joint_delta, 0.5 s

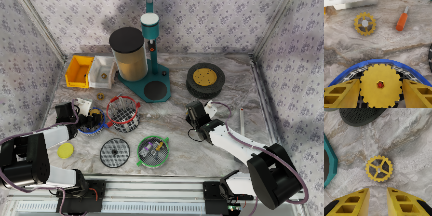R joints 30 79 38 -12 16 68, 311 -179 70, 63 4 -78, -53 -71 -47, 19. L joints 9 85 27 11 22 20, 340 310 38, 69 -24 -69, -31 -95 2, 49. Camera -84 -49 877, 48 2 -88, 1 -100 -2

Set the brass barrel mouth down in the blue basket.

R500500500500500500501 L500517497514499500458
